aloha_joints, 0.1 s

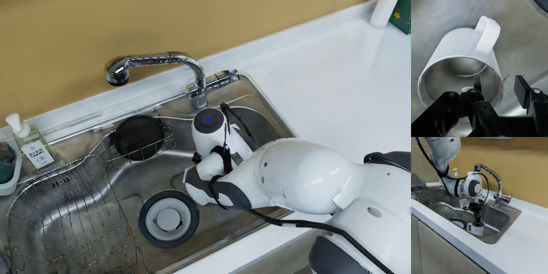R joints 30 49 -21 -96 8 148 55, 682 108 -116, 10 -16 -98, 71 70 -4, 44. Camera 239 391 815, 51 -27 -82, -48 -88 0
[0.527, 0.859, -0.364, -1.679, 0.142, 2.575, 0.953, 0.50]

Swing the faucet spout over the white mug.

[0.528, 0.850, -0.363, -1.690, 0.143, 2.573, 0.952, 0.50]
